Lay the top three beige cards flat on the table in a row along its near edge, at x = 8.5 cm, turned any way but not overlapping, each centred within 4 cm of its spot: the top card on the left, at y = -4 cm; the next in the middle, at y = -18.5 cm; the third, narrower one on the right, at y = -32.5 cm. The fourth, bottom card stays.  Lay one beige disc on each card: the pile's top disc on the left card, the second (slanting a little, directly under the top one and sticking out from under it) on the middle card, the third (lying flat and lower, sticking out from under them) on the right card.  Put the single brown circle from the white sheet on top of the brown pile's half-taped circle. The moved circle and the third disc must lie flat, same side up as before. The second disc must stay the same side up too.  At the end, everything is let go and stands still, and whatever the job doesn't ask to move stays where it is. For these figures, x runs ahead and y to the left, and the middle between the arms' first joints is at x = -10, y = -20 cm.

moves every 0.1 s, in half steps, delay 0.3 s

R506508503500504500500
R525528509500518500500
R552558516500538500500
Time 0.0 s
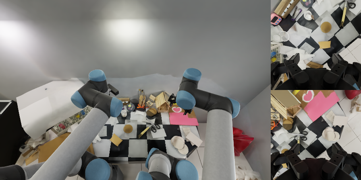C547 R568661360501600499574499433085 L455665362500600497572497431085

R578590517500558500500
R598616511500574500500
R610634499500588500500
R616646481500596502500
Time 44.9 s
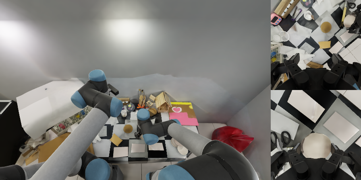C547 R508725344503600500425502434075 L455665362500600497572497431085

R392520416498460502490
R410518420500464502490
R428516429498472502490
R449512445500480502490
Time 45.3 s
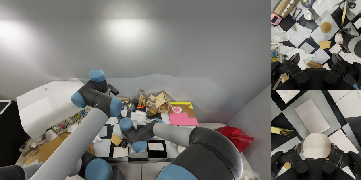C547 R484728330501600501448501415075 L455665362500600496572497431085

R470508466500488502490
R487504485
R497502495
hold
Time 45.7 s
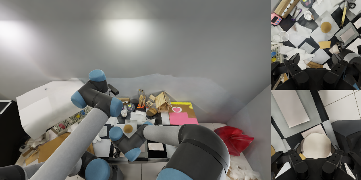C547 R474730319500600500461500408075 L455665362500600496572497431085

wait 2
R500510500
R500516500
R500522500
R502522498
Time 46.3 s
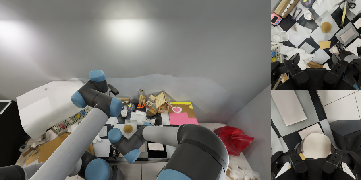C547 R473731319500600501461500408075 L455665362500600496572497431085

R502520498
R502518498
R502512498
R502510498
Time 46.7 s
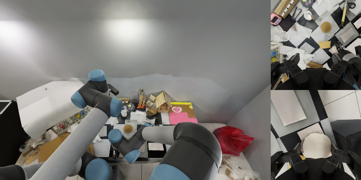C547 R473734319500600501461500408075 L455665362500600496572497431085

R502504498498500498514
R502502498498500498510
R502500498498500500510
hold
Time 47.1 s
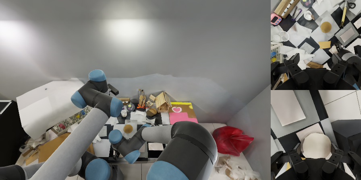C547 R473736319500600500461500408075 L455665362500600496572497431085

R500496500
R500490500
R500480500
R500470500
